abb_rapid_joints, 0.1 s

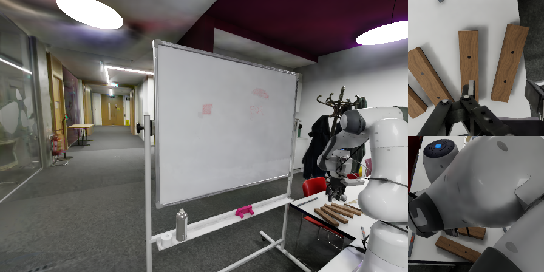R joints -25 16 -26 -131 12 145 -45, 413 328 132, 0 1 -100, -96 26 1, 66. Camera -859 -121 665, 49 86 -13, 87 -49 4
MoveAbsJ [-25.5,15.9,-25.5,-131.5,12.0,144.9,-45.2], vmax, fine, tool0;
g_MoveTo 66.1;

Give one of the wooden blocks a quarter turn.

MoveAbsJ [-30.2,25.7,-22.9,-122.4,16.8,144.9,-50.8], vmax, fine, tool0;
g_MoveTo 66.4;
